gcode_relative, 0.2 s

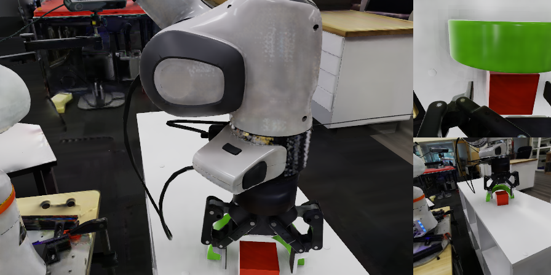R 413 -189 31, 0 -1 -100, 96 -26 0, 88. Camera 282 -507 401, 16 88 -45, 98 -19 0

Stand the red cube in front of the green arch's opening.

G91 G1 X-0.3 Y-0.1 Z37.2 A0.0 B0.0 C0.0 S88.6
